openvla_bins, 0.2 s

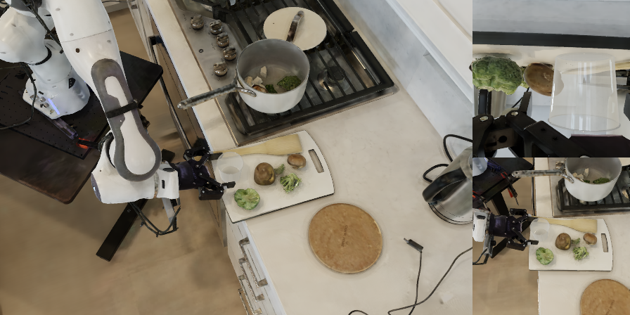R -21 32 1178, 88 -11 47, -36 -80 48, 87. Camera 1083, 0 -51 -86

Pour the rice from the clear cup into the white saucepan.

105 126 108 128 128 128 254
